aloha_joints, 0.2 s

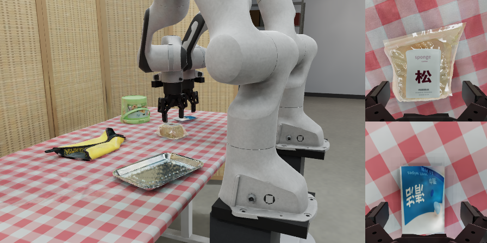R joints -20 24 -4 -127 0 151 47, 506 -473 57, -1 -3 -100, -91 42 -1, 85. L joints -20 37 -28 -107 24 139 -87, 443 -209 73, 0 -2 -100, -31 -95 2, 85. Camera -181 968 385, 43 -87 -24, -90 -44 -1
[-0.346, 0.644, -0.480, -1.875, 0.413, 2.433, -1.526, 1.00, -0.347, 0.424, -0.062, -2.212, -0.009, 2.639, 0.825, 1.00]

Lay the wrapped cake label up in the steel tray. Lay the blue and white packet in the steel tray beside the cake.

[-0.358, 0.674, -0.472, -1.839, 0.430, 2.409, -1.499, 1.00, -0.378, 0.465, -0.027, -2.195, 0.024, 2.660, 0.763, 1.00]
